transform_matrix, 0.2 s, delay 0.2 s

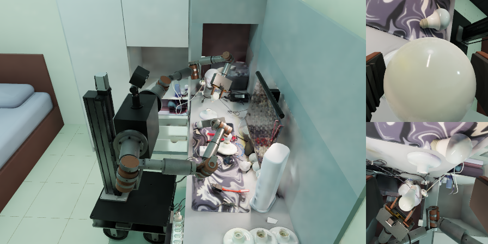R 499 230 143, -9 85 -52, -97 -19 -14, 72. L 521 514 188, -32 -56 -76, -83 -22 51, 61. Base. Camera 486 -1271 1157, -10 82 -56, 99 12 0
right matrix: 0.216 -0.972 -0.091 0.499 -0.492 -0.189 0.850 0.230 -0.843 -0.139 -0.519 0.143; gripper: 0.072
left matrix: 0.455 -0.833 -0.316 0.521 -0.797 -0.222 -0.562 0.514 0.398 0.508 -0.764 0.188; gripper: 0.061
base: 0.000 0.000 0.000

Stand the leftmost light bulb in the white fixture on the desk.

right matrix: 0.216 -0.972 -0.091 0.500 -0.492 -0.189 0.850 0.230 -0.843 -0.139 -0.519 0.143
left matrix: 0.369 -0.854 -0.367 0.512 -0.806 -0.097 -0.584 0.513 0.463 0.511 -0.724 0.182; gripper: 0.055
base: 0.000 0.000 -0.001
